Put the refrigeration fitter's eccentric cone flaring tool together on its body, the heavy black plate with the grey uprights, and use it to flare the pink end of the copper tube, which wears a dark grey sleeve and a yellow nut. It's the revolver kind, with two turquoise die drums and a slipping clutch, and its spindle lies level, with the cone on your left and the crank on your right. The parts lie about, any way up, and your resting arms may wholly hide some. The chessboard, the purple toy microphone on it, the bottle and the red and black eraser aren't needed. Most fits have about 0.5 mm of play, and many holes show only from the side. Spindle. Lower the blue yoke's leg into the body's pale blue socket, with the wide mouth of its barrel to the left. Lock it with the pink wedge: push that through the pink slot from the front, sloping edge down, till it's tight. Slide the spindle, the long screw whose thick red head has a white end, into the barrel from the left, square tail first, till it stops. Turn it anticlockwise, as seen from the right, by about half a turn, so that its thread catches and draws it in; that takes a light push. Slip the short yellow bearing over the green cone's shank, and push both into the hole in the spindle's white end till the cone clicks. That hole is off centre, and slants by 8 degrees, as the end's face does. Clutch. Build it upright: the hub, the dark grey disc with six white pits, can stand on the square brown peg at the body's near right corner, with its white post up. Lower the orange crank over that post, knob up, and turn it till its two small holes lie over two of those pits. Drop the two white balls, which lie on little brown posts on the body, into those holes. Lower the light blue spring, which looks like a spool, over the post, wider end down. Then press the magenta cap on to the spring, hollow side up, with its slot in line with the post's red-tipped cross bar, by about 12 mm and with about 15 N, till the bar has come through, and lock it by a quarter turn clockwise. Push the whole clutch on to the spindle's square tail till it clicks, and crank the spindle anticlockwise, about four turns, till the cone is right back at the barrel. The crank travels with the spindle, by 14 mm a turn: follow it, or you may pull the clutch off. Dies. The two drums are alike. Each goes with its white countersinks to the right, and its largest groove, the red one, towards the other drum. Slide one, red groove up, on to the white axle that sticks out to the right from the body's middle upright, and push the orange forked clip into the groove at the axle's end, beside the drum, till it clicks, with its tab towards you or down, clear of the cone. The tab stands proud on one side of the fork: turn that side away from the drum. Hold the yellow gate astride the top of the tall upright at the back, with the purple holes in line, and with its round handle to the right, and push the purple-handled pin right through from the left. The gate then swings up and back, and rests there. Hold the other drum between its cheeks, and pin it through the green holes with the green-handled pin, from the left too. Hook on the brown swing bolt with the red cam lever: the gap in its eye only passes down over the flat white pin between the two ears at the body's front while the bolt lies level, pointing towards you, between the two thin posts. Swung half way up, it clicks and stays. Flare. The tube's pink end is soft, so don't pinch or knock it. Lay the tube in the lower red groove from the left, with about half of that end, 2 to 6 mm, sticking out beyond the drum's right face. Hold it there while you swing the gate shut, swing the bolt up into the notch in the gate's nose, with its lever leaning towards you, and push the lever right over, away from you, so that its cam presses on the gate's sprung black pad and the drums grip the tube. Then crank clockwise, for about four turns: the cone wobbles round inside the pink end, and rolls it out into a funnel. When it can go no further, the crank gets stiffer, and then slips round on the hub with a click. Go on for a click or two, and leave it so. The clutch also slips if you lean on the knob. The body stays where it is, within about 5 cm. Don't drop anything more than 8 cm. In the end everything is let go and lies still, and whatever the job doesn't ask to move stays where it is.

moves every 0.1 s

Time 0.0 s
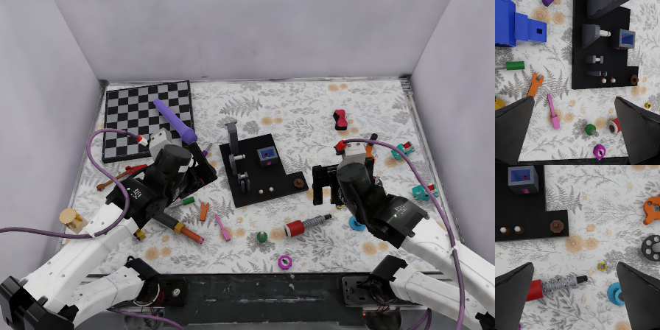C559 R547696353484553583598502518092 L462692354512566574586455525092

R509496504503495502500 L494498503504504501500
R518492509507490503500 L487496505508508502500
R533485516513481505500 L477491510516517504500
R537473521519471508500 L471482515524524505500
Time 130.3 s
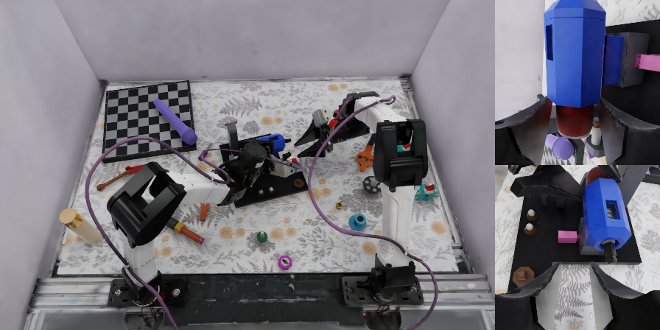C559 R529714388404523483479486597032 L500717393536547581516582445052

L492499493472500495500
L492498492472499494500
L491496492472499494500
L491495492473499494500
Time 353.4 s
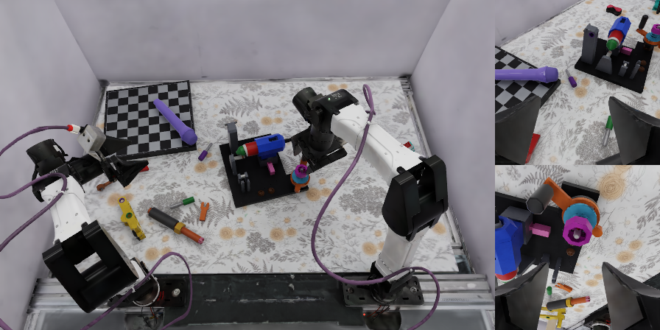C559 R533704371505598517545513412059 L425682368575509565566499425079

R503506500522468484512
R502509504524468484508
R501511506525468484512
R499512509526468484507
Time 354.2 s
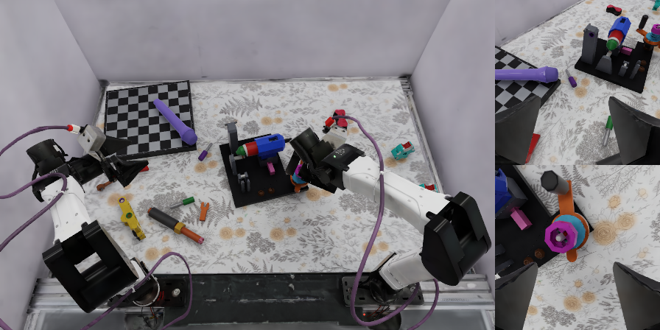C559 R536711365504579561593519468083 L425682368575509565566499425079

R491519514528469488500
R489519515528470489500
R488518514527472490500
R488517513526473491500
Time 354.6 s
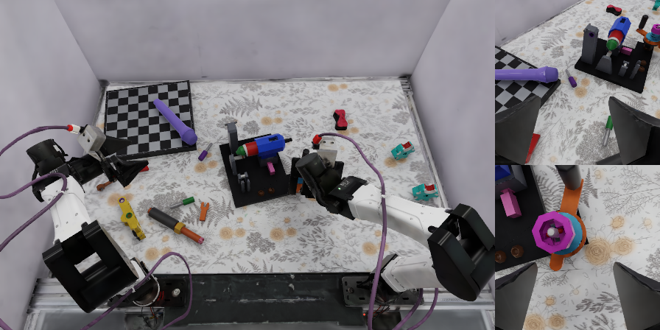C559 R536719364495568573599511496084 L425682368575509565566499425079

R487515515524476493500
R488515516523478495500
R485512522519483498500
R483513527514488500500
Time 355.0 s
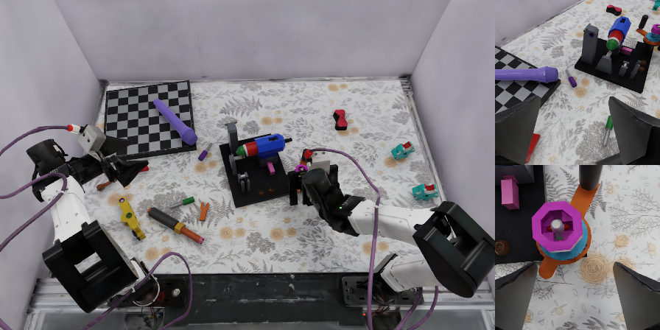C559 R535727366484556582598500519084 L425682368575509565566499425079

R484506523509492502500
R488500516507495503500
R491495510506496504500
R492496507505496504500
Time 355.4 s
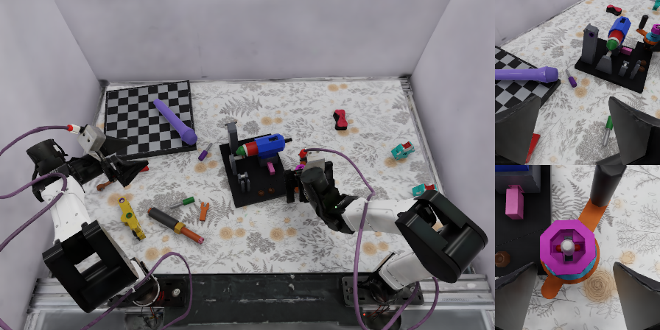C559 R534728370482552583598499522084 L425682368575509565566499425079

R493499505503497503500
R495501504502497503500
R497503503
R498503501
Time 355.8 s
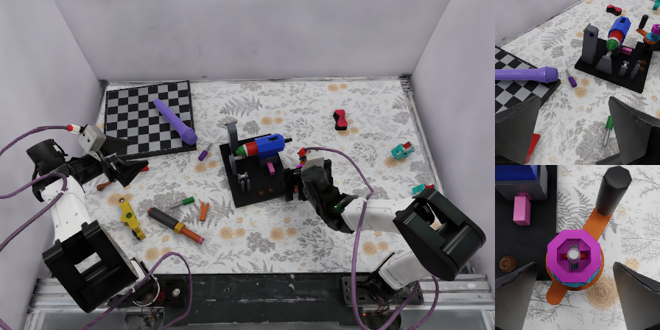C559 R532727371479550584597500524084 L425682368575509565566499425079

R499503500
R500502498
R500502499
R501502499
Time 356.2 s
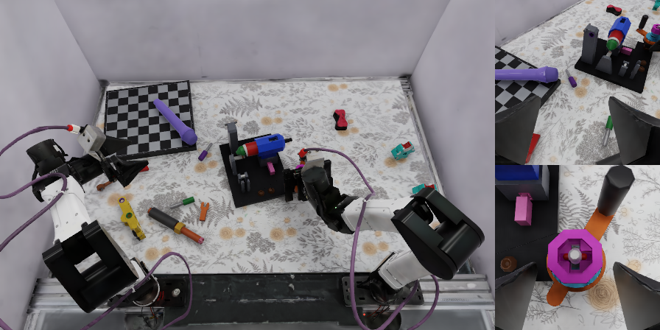C559 R532728372477549584597501525084 L425682368575509565566499425079

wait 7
R500503503
R499505506
R498506509
R497502510
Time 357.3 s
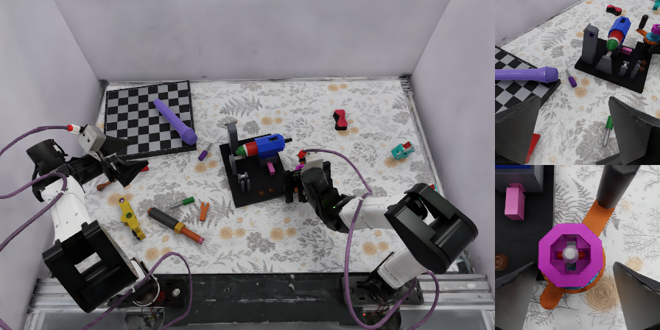C559 R533732372479552583597500525084 L425682368575509565566499425079

R495496513503500501500
R493493514504500502500
R492492516504500502500
R491491517504500503500
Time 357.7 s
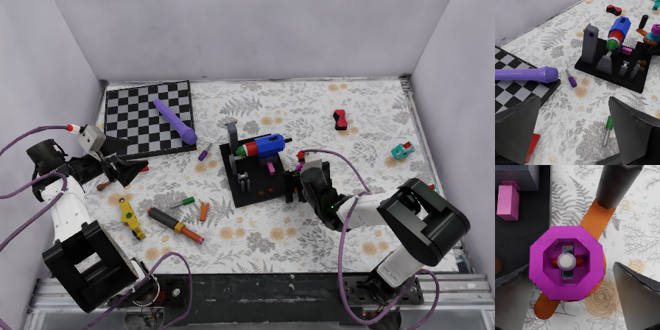C559 R533734373480552583597499525084 L425682368575509565566499425079

R492491515503500502500
R493491511503500502500
R494491509
R495491508
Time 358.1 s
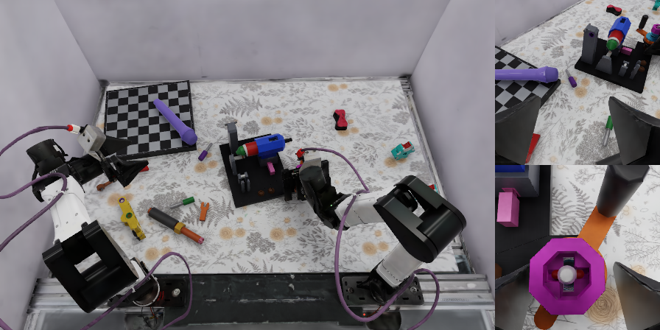C559 R532734374479551583597499524084 L425682368575509565566499425079

R495491508
R495491508
R495491507
R495492506
R497495503
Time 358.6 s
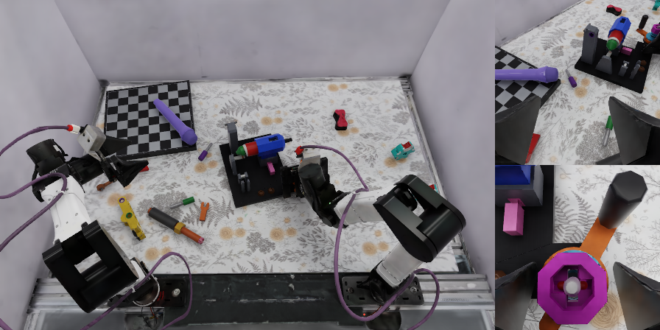C559 R531732376479550584597500524084 L425682368575509565566499425079

R499498501
hold
hold
R500500500500500500460
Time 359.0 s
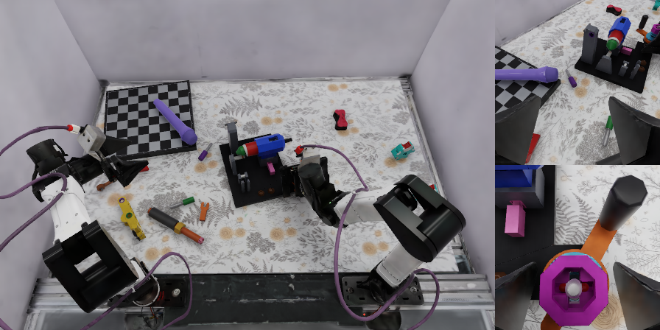C559 R531731376479549584597500525078 L425682368575509565566499425079

R500500500500500500460
R500500500500500500471
R500499500500500500489
R500500500500500500488
R500500500500500500488
R500492500
R500485500
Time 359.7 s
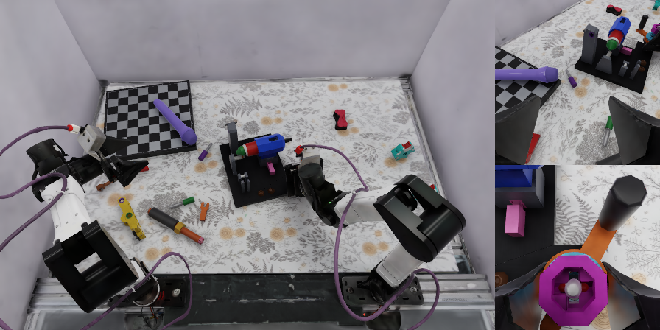C559 R531731376479550584597500525057 L425682368575509565566499425079

R500477499
R501470499
R501467499
R500469499
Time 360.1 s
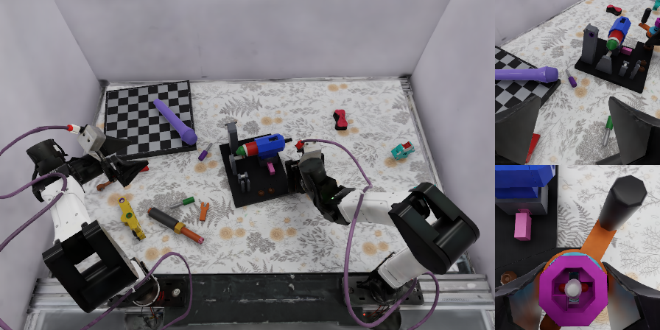C559 R531725376479550584597500525057 L425682368575509565566499425079

R500478500
R501486500
R501492499
R500492500
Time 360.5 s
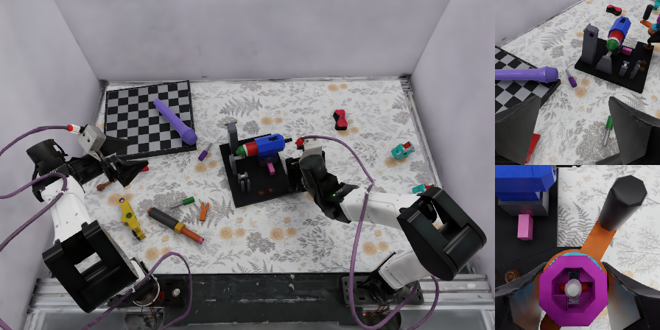C559 R531723376479552583597499525057 L425682368575509565566499425079

R499490502
R498489502503500502490
R498489503503500503490
R498490503502500502490
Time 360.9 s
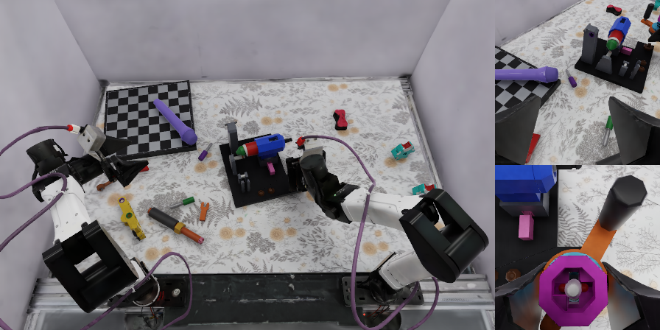C559 R531721376479551584597499525057 L425682368575509565566499425079

R499494502
R499497502
hold
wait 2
R501495503497502504490
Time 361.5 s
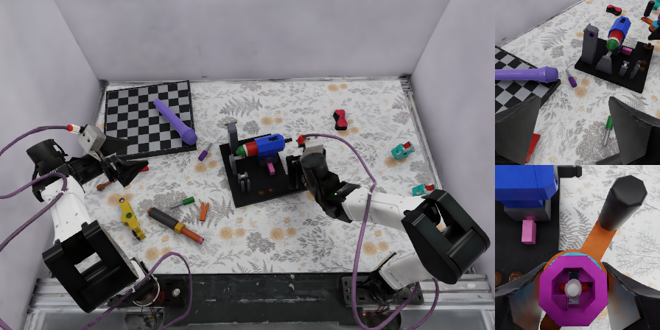C559 R531720376478550584597500525057 L425682368575509565566499425079

R502489507494504509490
R504482513488508517490
R505478516483510525490
R504481517478511530490
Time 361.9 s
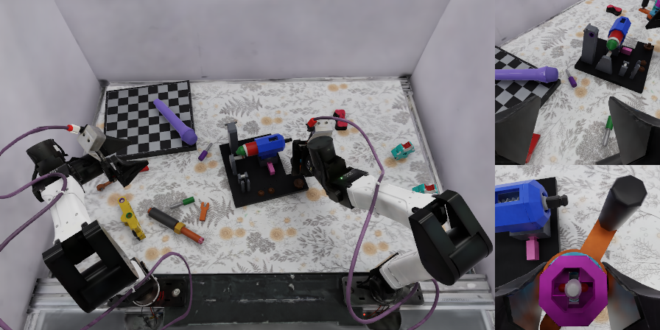C559 R533712383478553582597516516057 L425682368575509565566499425079

R503488514475511532490
R500497510472510534490
R497506508469510534490
R497515508467509535490
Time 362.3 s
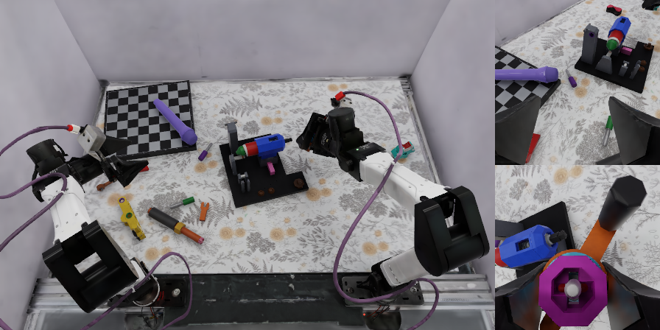C559 R537705391472557577590543501057 L425682368575509565566499425079

R496517508467509535490
R495518509468510536490
R494518510469510537490
R493520512470510538490
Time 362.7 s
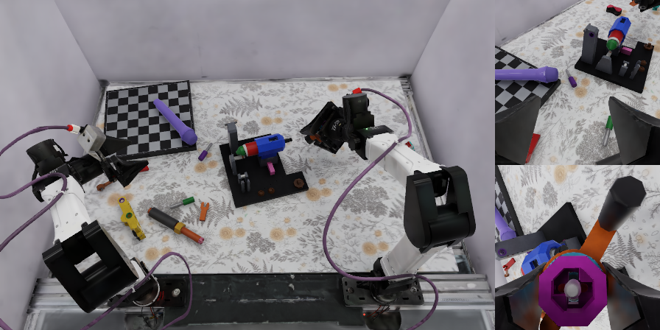C559 R539707397461565565571566476057 L425682368575509565566499425079

R494521513471511538490
R494524514471511538490
R493524516472511539490
R486521513477509535490
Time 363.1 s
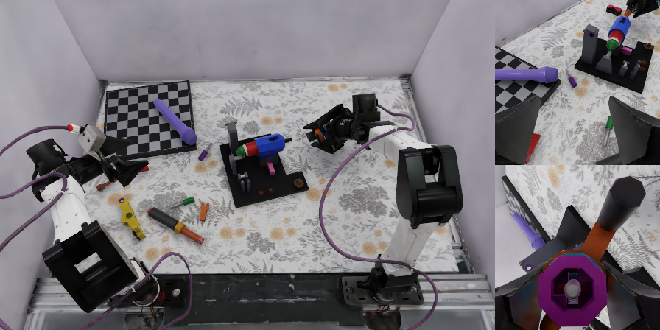C559 R541716404447566554539575447057 L425682368575509565566499425079

R479519509481507531490
R468509500487503522490
R462502495492501516490
R469501492495499510490
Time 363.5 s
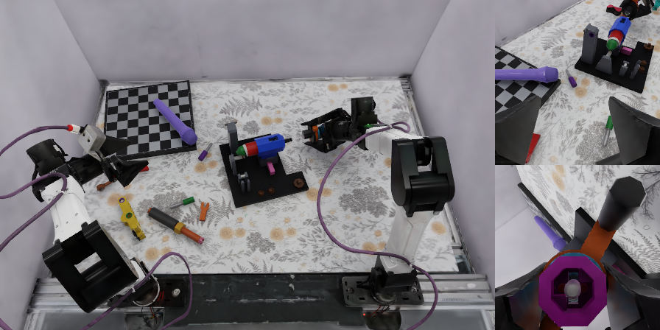C559 R539719407441561552521575437057 L425682368575509565566499425079

R474504490496498507490
R485508489495498505490
R491510490495499504490
R493512489495498504490
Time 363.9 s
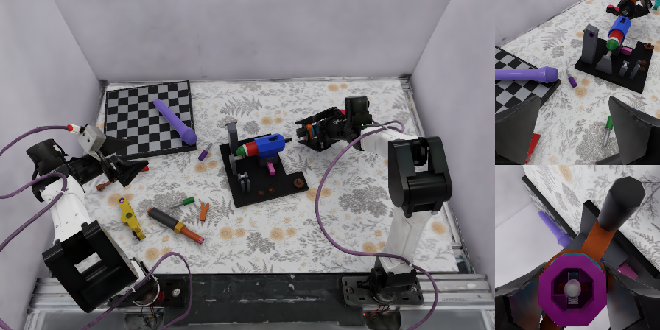C559 R534717407438559553519576438057 L425682368575509565566499425079

R493512489495498503490
R493512489495498503490
R494510491495498502490
R495508494497498501490
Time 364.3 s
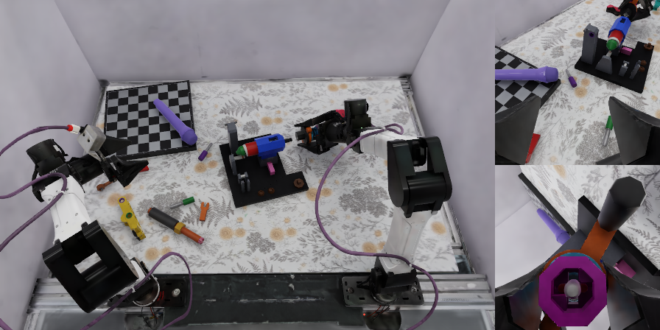C559 R533718405437558551517575436057 L425682368575509565566499425079

R496506496
R498504498
R500502499
hold
